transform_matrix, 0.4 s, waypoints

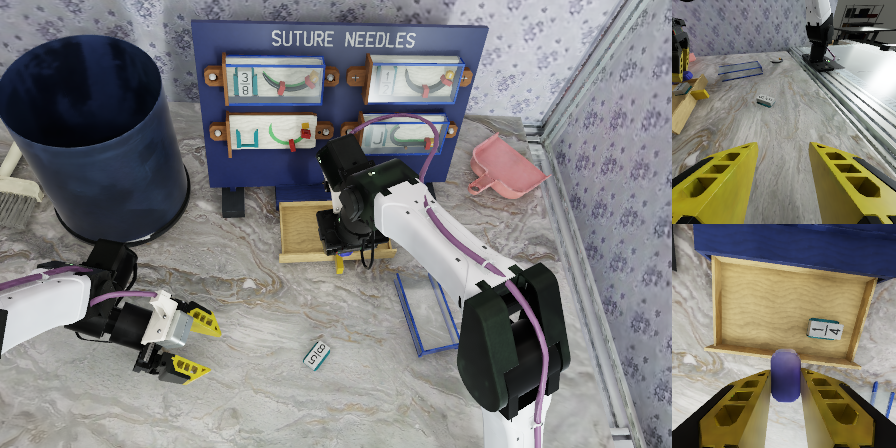R 421 -110 74, 23 5 -97, 20 -98 0, 25. L 239 96 71, -21 -91 -35, -98 22 1, 48. Camera -1 2 841, 51 -11 -85, -4 -99 11
right matrix: 0.953 0.204 0.226 0.421 0.198 -0.979 0.046 -0.110 0.231 0.001 -0.973 0.074; gripper: 0.025
left matrix: -0.064 -0.975 -0.211 0.239 -0.342 0.220 -0.914 0.096 0.938 0.014 -0.348 0.071; gripper: 0.048

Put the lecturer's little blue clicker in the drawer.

right matrix: 0.941 0.061 0.334 0.450 0.058 -0.998 0.020 -0.082 0.335 0.000 -0.942 0.068; gripper: 0.007
left matrix: -0.063 -0.975 -0.211 0.239 -0.340 0.220 -0.914 0.096 0.938 0.014 -0.346 0.071; gripper: 0.047
